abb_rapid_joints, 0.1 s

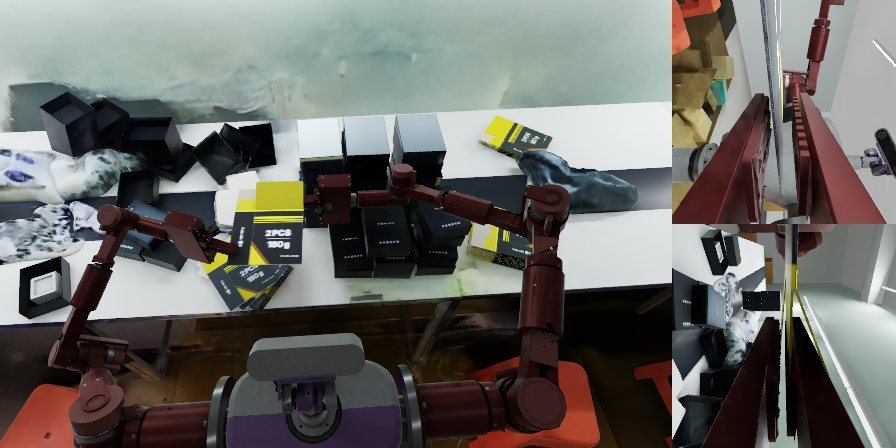R joints 9 70 -19 -74 28 -38 -20, 556 46 351, 4 100 -1, 1 1 100, 2. L joints 33 56 -54 -84 -143 84 -26, 408 197 357, -37 -93 0, -1 1 100, 10. Camera -121 -29 1202, 57 -4 -82, -7 -100 0
T_ROB_R: MoveAbsJ [8.9,70.1,-18.7,-74.5,28.5,-38.0,-20.0], vmax, fine, tool0;
T_ROB_R: g_MoveTo 1.8;
T_ROB_L: MoveAbsJ [33.4,55.5,-54.4,-83.8,-142.9,84.2,-26.1], vmax, fine, tool0;
T_ROB_L: g_MoveTo 9.5;

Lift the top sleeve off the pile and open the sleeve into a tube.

T_ROB_R: MoveAbsJ [11.1,71.0,-21.1,-74.2,28.8,-37.9,-13.8], vmax, fine, tool0;
T_ROB_R: g_MoveTo 0.0;
T_ROB_L: MoveAbsJ [31.7,56.8,-53.7,-81.1,-142.7,85.3,-25.9], vmax, fine, tool0;
T_ROB_L: g_MoveTo 19.4;
